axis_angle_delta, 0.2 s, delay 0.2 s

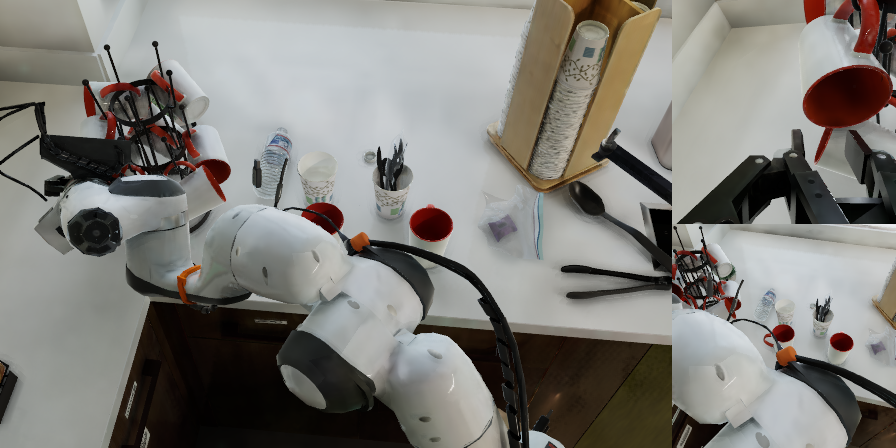R 882 -40 289, 75 -36 -56, -59 -74 -33, 37. Camera 19 321 1245, 37 -47 -80, -78 -62 0

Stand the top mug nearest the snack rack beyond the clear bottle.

position: 0.0 0.6 -0.3; rotation: 0.88 0.38 0.29 1.0; gripper: 3.7
